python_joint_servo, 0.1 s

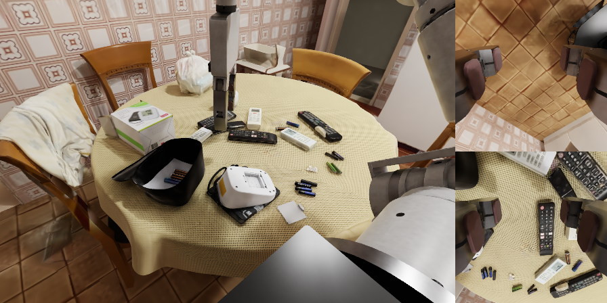R joints 44 72 117 43 -32 94 -36, 525 -398 110, 4 -1 -100, 62 -78 4, 101. L joints -149 -74 112 -107 -69 149 -22, 439 433 -68, -8 -3 -100, -67 -74 7, 102. Torso joints 24. Base. Head -38 39. Camera 44 -36 451, 62 -48 -63, -61 -79 0
right.servo_j([0.762, 1.259, 2.050, 0.749, -0.567, 1.644, -0.629])
right.gripper.move(0.101)
left.servo_j([-2.592, -1.292, 1.962, -1.863, -1.206, 2.596, -0.381])
left.gripper.move(0.102)
torso.move(0.024)
base.move(0.000, 0.000, 0.000)
head.move(-0.657, 0.676)

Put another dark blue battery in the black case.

right.servo_j([0.782, 1.145, 1.944, 0.755, -0.573, 1.631, -0.811])
head.move(-0.655, 0.676)
